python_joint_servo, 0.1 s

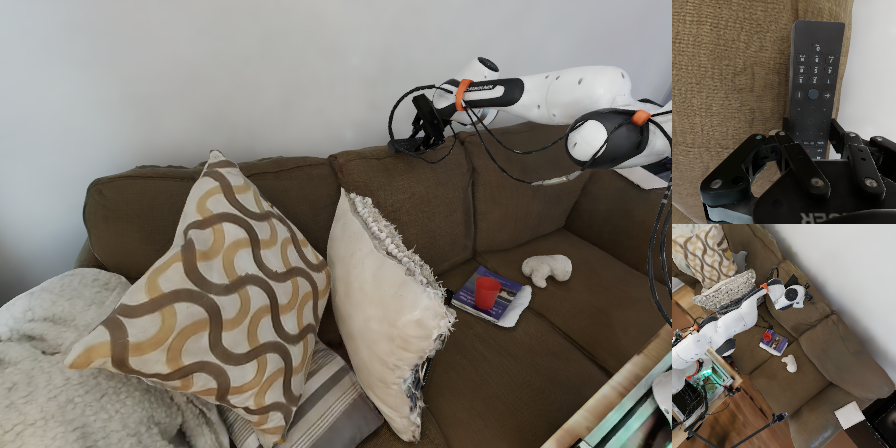R joints -13 71 3 -40 14 142 70, 913 -153 418, 54 9 -84, 84 -5 54, 46. Camera 77 708 884, 68 -45 -58, -53 -85 4
arm.servo_j([-0.221, 1.247, 0.051, -0.696, 0.249, 2.474, 1.221])
arm.gripper.move(0.046)

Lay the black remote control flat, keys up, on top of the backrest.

arm.servo_j([-0.225, 1.289, 0.046, -0.642, 0.243, 2.491, 1.229])
arm.gripper.move(0.006)
